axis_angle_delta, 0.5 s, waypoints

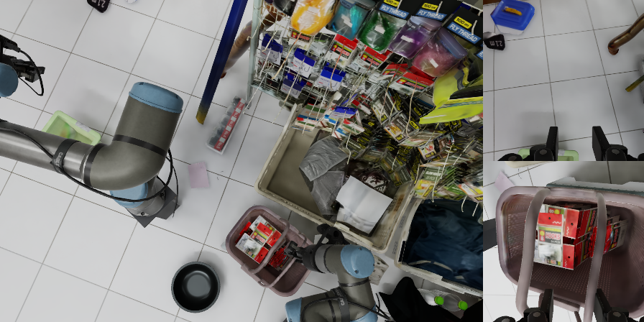R 207 -120 537, -26 30 -92, 16 -93 -34, 40. L 61 816 717, 47 14 -87, 28 -96 0, 34. Camera 125 23 1748, 15 15 -98, 70 -72 0

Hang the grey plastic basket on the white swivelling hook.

right position: -2.1 4.4 0.0; rotation: 0.95 0.30 -0.01 1.6; gripper: 4.8
left position: -2.1 0.7 0.0; rotation: 0.14 0.99 0.10 0.4; gripper: 3.4
